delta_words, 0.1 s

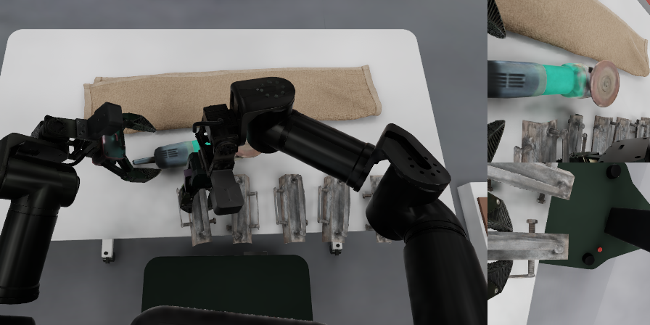R -68 790 147, -20 90 -39, -94 -29 -17, 34. L -154 782 280, 71 69 15, 21 0 -98, 95. Camera 858, 4 95 31, 100 -4 0

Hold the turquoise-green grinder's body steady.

R right 21 up 25 away 2 cw 5 close 34 L right 6 down 6 away 1
